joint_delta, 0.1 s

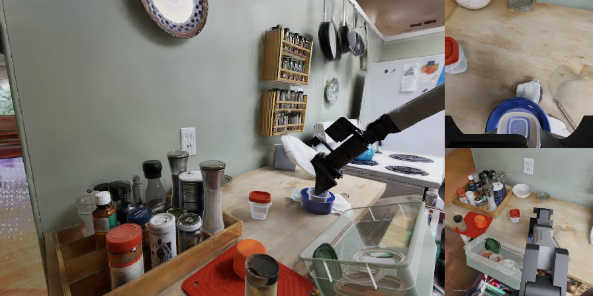R joints 16 80 42 -11 0 -1, 321 90 72, 64 19 -75, 28 -96 0, 61. Camera 60 764 336, 74 -65 -19, -66 -75 1

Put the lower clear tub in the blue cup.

R502498501493506503513
